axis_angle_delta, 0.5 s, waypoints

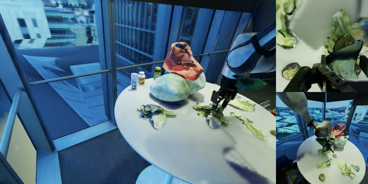R 561 -106 69, 1 1 -100, 20 98 1, 63. Camera 312 557 444, 73 -48 -48, -53 -85 5

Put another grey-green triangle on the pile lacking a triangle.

position: 0.9 0.7 -0.8; rotation: -0.20 0.27 -0.94 2.1; gripper: 6.2
